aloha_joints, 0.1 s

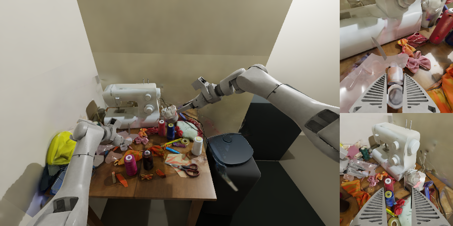R joints 12 -41 -53 -82 40 -50 39, 711 -50 234, 41 61 -67, 83 -56 0, 67. L joints 35 7 -8 -94 43 59 -63, 642 281 28, 57 -22 -79, -37 -93 0, 42. Base. Camera 50 23 661, 82 -1 -57, 0 -100 2
[0.610, 0.120, -0.136, -1.645, 0.757, 1.029, -1.093, 0.35, 0.201, -0.712, -0.928, -1.436, 0.706, -0.868, 0.672, 0.56, 0.000, 0.000, 0.000]

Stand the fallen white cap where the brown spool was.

[0.599, 0.127, -0.126, -1.652, 0.757, 1.051, -1.110, 0.31, 0.201, -0.712, -0.928, -1.436, 0.706, -0.868, 0.672, 0.57, 0.000, 0.000, 0.000]
